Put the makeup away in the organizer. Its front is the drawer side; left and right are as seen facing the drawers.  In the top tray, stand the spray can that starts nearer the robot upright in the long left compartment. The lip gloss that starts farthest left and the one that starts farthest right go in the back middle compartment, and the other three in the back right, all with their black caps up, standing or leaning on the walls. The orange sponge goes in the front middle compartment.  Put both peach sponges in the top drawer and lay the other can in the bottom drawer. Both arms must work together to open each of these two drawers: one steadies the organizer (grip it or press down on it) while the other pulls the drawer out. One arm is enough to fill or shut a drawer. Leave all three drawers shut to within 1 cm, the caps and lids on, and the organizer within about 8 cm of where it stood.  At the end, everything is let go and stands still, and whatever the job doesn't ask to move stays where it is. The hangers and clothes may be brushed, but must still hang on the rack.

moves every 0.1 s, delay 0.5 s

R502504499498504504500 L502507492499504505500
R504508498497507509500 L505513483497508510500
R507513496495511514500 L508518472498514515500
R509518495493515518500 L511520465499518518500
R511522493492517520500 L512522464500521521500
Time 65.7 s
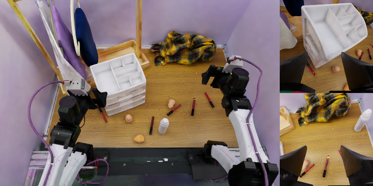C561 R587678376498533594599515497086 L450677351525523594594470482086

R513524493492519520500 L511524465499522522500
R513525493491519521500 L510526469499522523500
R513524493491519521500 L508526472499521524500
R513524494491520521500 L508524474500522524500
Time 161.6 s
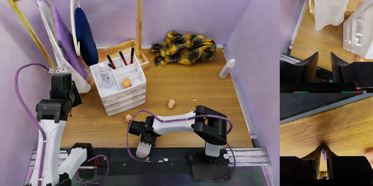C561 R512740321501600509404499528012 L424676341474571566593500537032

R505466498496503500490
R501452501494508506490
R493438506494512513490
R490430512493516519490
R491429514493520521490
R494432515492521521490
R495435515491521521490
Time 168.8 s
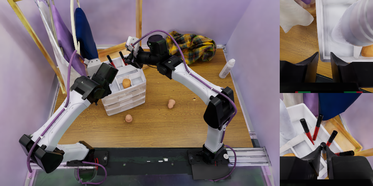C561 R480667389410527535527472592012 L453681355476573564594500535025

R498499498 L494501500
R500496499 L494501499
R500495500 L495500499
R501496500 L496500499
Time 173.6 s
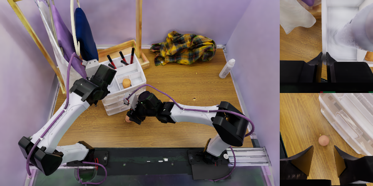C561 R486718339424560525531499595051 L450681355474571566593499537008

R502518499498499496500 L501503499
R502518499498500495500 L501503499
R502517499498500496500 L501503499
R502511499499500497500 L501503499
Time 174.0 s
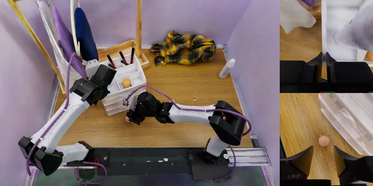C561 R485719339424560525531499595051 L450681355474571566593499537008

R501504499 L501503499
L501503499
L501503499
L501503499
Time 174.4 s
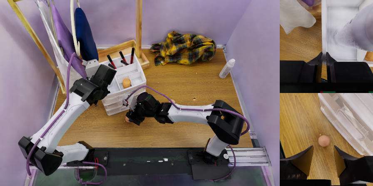C561 R485723339426563524531500595051 L450681355474571566593499537008

L501503499
R497501501 L501503499
R494503503501500502500 L501503499
R492510504 L501503499
R489517505 L501503499
R489521504 L501503499
R489523503500500500500 L501503499
R490519503 L501503499
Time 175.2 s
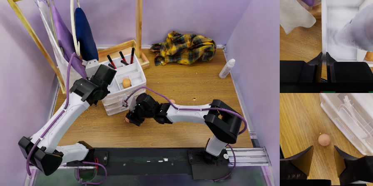C561 R485724339427564524531500595051 L450681355474571566593499537008

R490515504 L501503499
R491508505 L501503499
R491504505 L501503499
R493499504 L501503499
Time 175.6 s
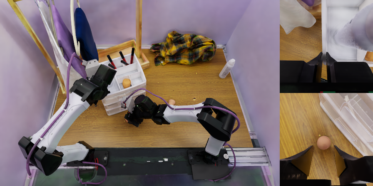C561 R483731340427564523530500595051 L450681355474571566593499537008

R494498503 L501503499
R496497503 L501503499
R496498502 L501503499
R497499502500500501464 L501503499
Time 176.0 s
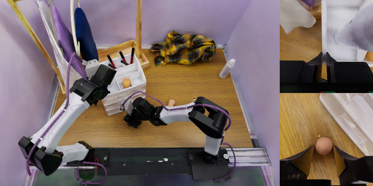C561 R482736340428565523530500595051 L450681355474571566593499537008

R497499502500500501464 L501503499
R497499502500500501474 L501503499
R497498502500500501487 L501503499
R498498502500500500487 L501503499
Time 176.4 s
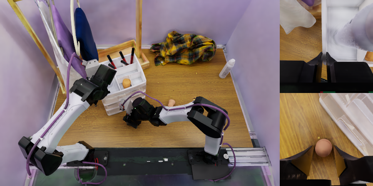C561 R481736340427564523530500595051 L450681355474571566593499537008

R498498502500500500487 L501503499
R501492501 L501503499
R504487500500499499490 L501503499
R515476502502498501490 L501503499
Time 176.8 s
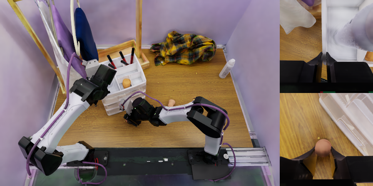C561 R481736340427564524530500595029 L450681355474571566593499537008

R526465503503497502490 L501503499
R538462507504496503490 L501503499
R547469510503496502490 L501503499
R549483508502495500490 L501503499
R550497506500494497490 L501503499
R550502505499493497490 L501503499
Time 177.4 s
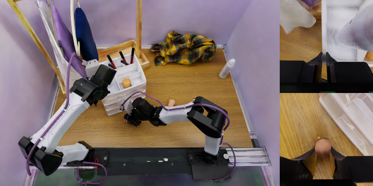C561 R482734340427564524530499595029 L450681355474571566593499537008

R548502506499493498490 L501503499
R546503510500494499490 L501503499
R544506510499494499490 L501503499
R542509511499495498490 L501503499
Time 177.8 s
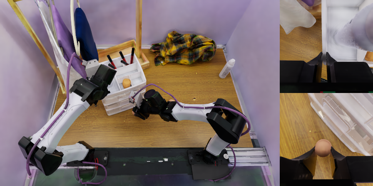C561 R494724347424559528532496595029 L450681355474571566593499537008

R530507504499494498490 L501503499
R527513504498495498490 L501503499
R525519505496495498490 L501503499
R522520504495496498490 L501503499
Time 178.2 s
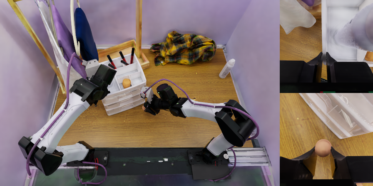C561 R508724355425560528532496594029 L450681355474571566593499537008

R519526501494497497490 L501503499
R510523495495496498490 L501503499
R504518492496495499490 L501503499
R503515491497495500490 L501503499
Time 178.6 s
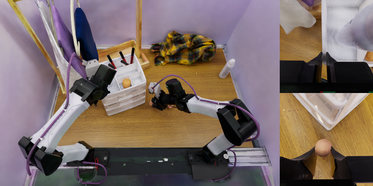C561 R516726361425560529533494594029 L450681355474571566593499537008

R501508492498496500490 L501503499
R501504493499496501490 L501503499
R502503493499496501523 L501503499
R502503493499496501523 L501503499
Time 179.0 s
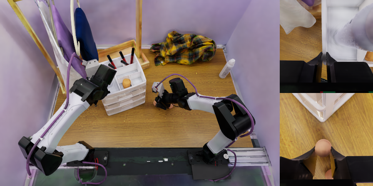C561 R521733363428564527534498594029 L450681355474571566593499537008

R502503493499497501520 L501503499
R502503493499497501500 L501503499
R502503493 L501503499
R502503494 L501503499
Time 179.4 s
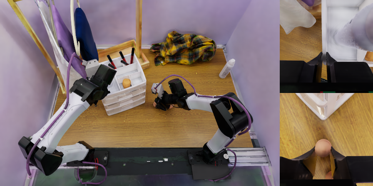C561 R521735363428565526533499594031 L450681355474571566593499537008

R501501496 L501503499
R504497494498499499500 L501503499
R508494491497499498500 L501503499
R512483492497500498500 L501503499
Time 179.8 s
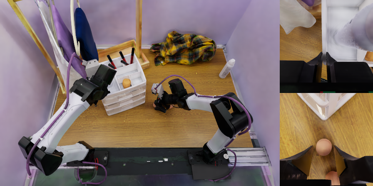C561 R521735362427564525531499595051 L450681355474571566593499537008

R515471494498502499500 L501503499
R513459499501506501500 L501503499
R510453504504509503500 L501503499
R502453503507514505500 L501503499
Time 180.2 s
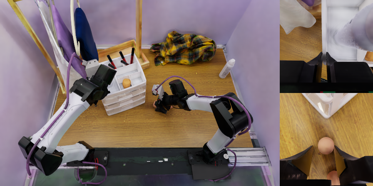C561 R522736361427565523530500595051 L450681355474571566593499537008

R498455501508519506500 L501503499
R489460496509524507500 L501503499
R481465492510526509500 L501503499
R473468493511527511500 L501503499
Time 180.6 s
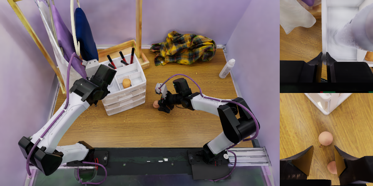C561 R526727360427563526532499595051 L450681355474571566593499537008

R471468497511528513500 L501503499
R480472505509524512500 L501503499
R479471505509524514500 L501503499
R477470504510524515500 L501503499
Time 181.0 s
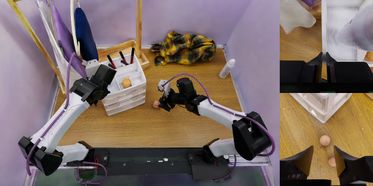C561 R523715357427555540543492590051 L450681355474571566593499537008

R480474502509521514500 L501503499
R473474499509520515500 L501503499
R474477502509523516500 L501503499
R481481505507521513500 L501503499
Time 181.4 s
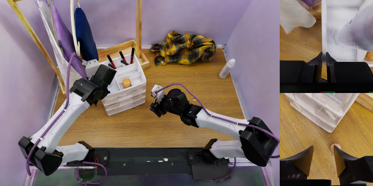C561 R513710352430547554556489582051 L450681355474571566593499537008

R476477502508521515500 L501503499
R476469506509523518500 L501503499
R479469508509521517500 L501503499
R475467506509520518500 L501503499
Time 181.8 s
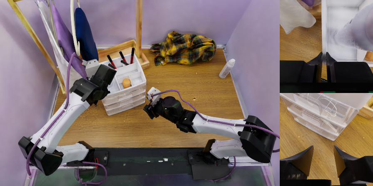C561 R505706349433536565566488574051 L450681355474571566593499537008

R478465511510521519500 L501503499
R479466511509521519500 L501503499
R479469509509519518500 L501503499
R485471510508519517500 L501503499
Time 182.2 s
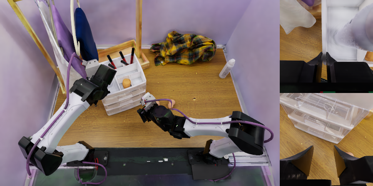C561 R497708345438529573573487567051 L450681355474571566593499537008

R487471511507517517500 L501503499
R489474509506516515500 L501503499
R493476507505513513500 L501503499
R493479505504511511500 L501503499
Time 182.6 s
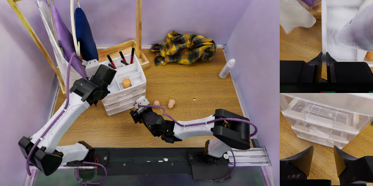C561 R490705346445518582581488557051 L450681355474571566593499537008

R493483504504510509500 L501503499
R491486504503509508500 L501503499
R491487503503508507500 L501503499
R494486502502507506500 L501503499
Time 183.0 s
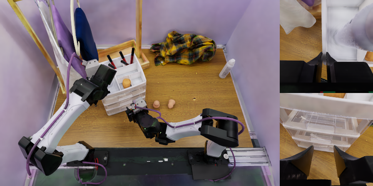C561 R487703348453510588588493548051 L450681355474571566593499537008

R496485501502506506500 L501503499
R497484500501505506500 L501503499
R497486500501505505500 L501503499
R497487500501505505500 L501503499
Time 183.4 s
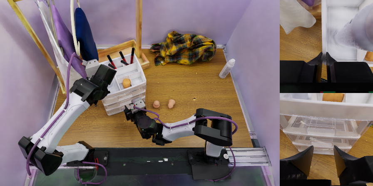C561 R485703349457506590590494544051 L450681355474571566593499537008

R498489500501504504500 L501503499
R500494500500503503500 L501503499
L501503499
L501503499
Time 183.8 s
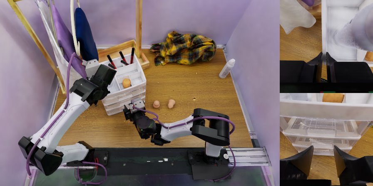C561 R485702350458505591591495542051 L450681355474571566593499537008

L501503499
R499501499 L501503499
R498501499 L501503499
R498501499 L501503499
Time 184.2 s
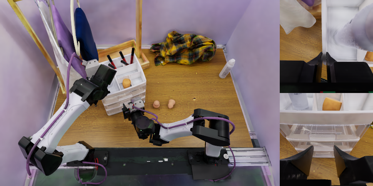C561 R484699350461503592592498539051 L450681355474571566593499537008

L501503499
L501503499
R499502500 L501503499
L501503499
R497502502 L501503499
R494502505 L501503499
R492502508 L501503499
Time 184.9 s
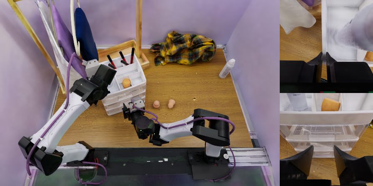C561 R484699350462502592592499538051 L450681355474571566593499537008

R493502510 L501503499
R495502511 L501503499
R496501512 L501503499
R498501513 L501503499
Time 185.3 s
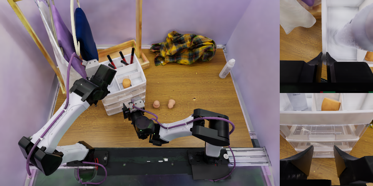C561 R484699350462502592592499538051 L450681355474571566593499537008

R498501514 L501503499
R500501511 L501503499
R501501508 L501503499
R501501505 L501503499
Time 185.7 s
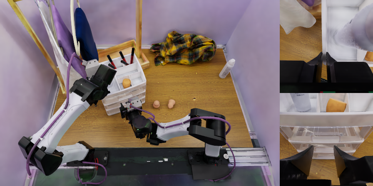C561 R481699351461502592592500539051 L450681355474571566593499537008

R501501504 L501503499
R501501504 L501503499
R502501504 L501503499
R502501504 L501503499
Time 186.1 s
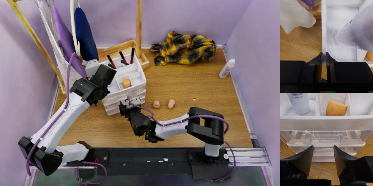C561 R480699353461502592592500539051 L450681355474571566593499537008

R502500503 L501503499
L501503499
L501503499
L501503499
L501503499
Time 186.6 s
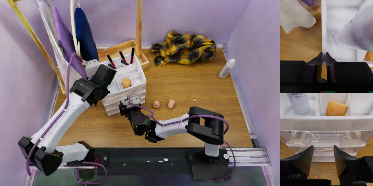C561 R480699354461503592592499539051 L450681355474571566593499537008

L501503499
L501503499
R499500501 L501503499
R498499503 L501503499
R497500505 L501503499
R496501508 L501503499
R496503509 L501503499
R496505510 L501503499
R496505508 L501503499
R496504507 L501503499
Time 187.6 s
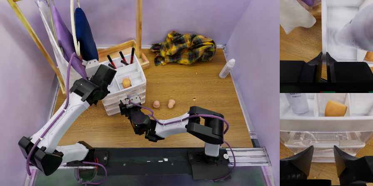C561 R480699355461503592592499539051 L450681355474571566593499537008

R497502504 L501503499
R497501502 L501503499
R498500501 L501503499
R498500501 L501503499
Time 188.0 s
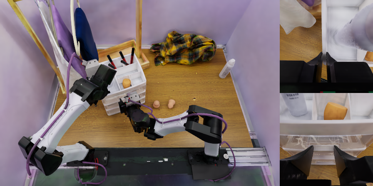C561 R480700358462503592592499538051 L450681355474571566593499537008

R498501501500500500524 L501503499
R498500501500500500524 L501503499
R499500501500500500518 L501503499
R499500500500500500510 L502503499
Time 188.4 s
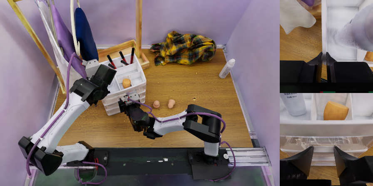C561 R479700358461503592592499539051 L450681355474571566593499537008

R499500500500500500510 L502503499
R499500500500500500510 L502503499
R501500497500501500510 L502503499
R504500494500501500510 L501503499
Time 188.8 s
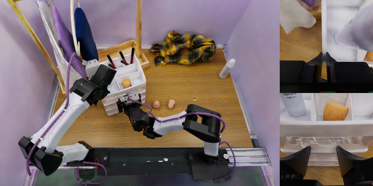C561 R479700359462503592592499538065 L450681355474570566593500537008

R509500484500502500510 L501503499
R515501476500503500510 L501503499
R520501463500503500510 L501503499
R525501452500502500509 L501503499
R527501448499501499509 L501503499
R527501448499500499509 L501503499
R524501451499500499509 L501503499
R523500454500499499509 L501503499
R519500461500499499509 L501503499
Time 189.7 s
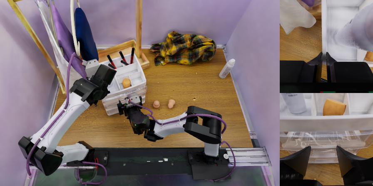C561 R482700352464503593593500536065 L450681355474570566593500537008

R517499466500498499509 L501503499
R513499473500497499509 L501503499
R511498477500497499509 L501503499
R508498483500497499509 L501503499
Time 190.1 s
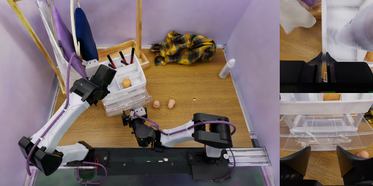C561 R487700339464503593593499536065 L450681355474570566593500537008

R507498487500497499509 L501503499
R506498490500497500500 L501503499
R506498490500496500500 L501503499
R506498491500496500500 L501503499
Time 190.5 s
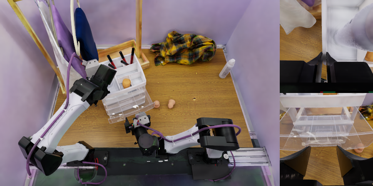C561 R490700332465503593594499535066 L450681355474570566593500537008

R506498491500496500500 L501503499
R505498493 L501503499
R505498495500500499500 L501503499
R506497496 L501503499
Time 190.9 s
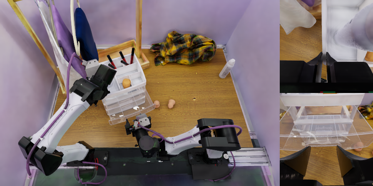C561 R490700331465504594594499535066 L450681355474570566593500537008

R508498492 L501503499
R510499488500502498500 L501503499
R511500484499501497500 L501503499
R512503484498501496496 L501503499
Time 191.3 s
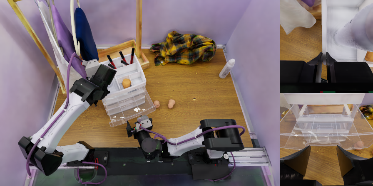C561 R491700328461504592592499539066 L450681355474570566593500537008

R518505493495503494492 L501503499
R521507498493505494494 L501503499
R523503501491505495500 L501503499
R522499501490504496500 L501503499
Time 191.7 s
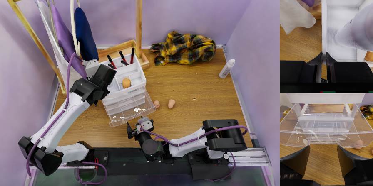C561 R491699323458504591591499542075 L450681355474570566593500537008

R521495502488503497500 L501503499
R521494502486503497500 L501503499
R523493505483503496500 L501503499
R526493508481504495500 L501503499
